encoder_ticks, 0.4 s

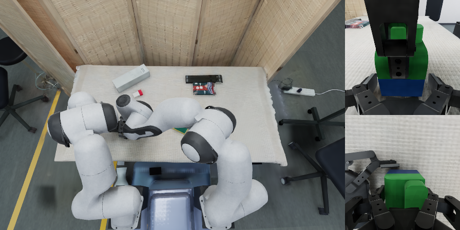R joints 22 36 28 -108 -25 138 17, 420 221 59, 0 0 -100, 4 -100 0, 60. L joints 4 40 22 -127 -71 92 126, 415 236 18, 4 -94 -34, -100 -4 0, 85. Camera 36 4 1104, 40 -1 -92, 0 -100 1
2296,2456,2368,816,1769,3620,2239,60,2093,2506,2303,598,1239,3094,3480,85

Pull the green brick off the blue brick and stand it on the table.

2298,2460,2367,819,1769,3617,2239,20,2097,2506,2301,598,1239,3094,3480,81
